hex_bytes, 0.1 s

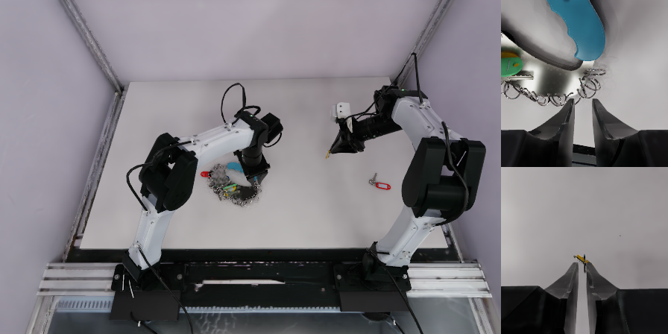R 232 711 465, -79 61 8, 9 0 100, 3. L -10 799 403, -5 100 6, 93 3 36, 14. Camera 853, -3 87 49, 100 3 0

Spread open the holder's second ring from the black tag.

800800800800800800FFF8008008288048017A7E0C
